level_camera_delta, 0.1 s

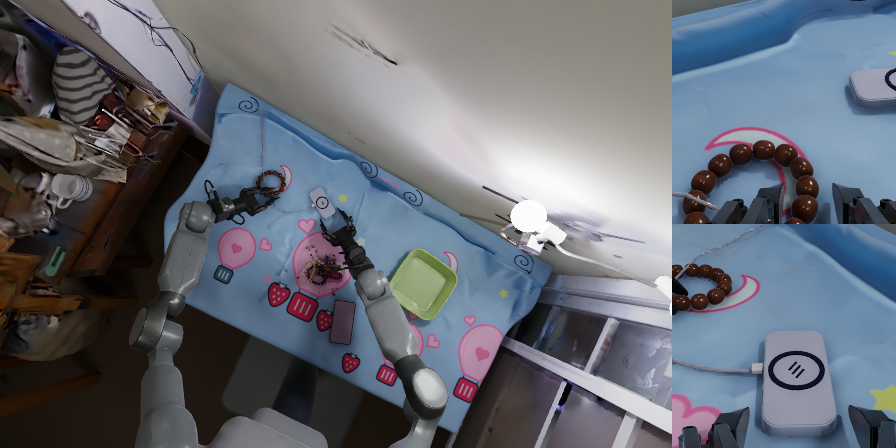R -18 1464 143, -44 52 73, 86 0 51, 68. L -203 1465 215, 74 58 36, 44 0 -90, 35. Camera 1480, 0 100 8, 100 0 0

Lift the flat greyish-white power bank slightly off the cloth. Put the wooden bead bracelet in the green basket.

R499500501500501500499 L500502501500500500499
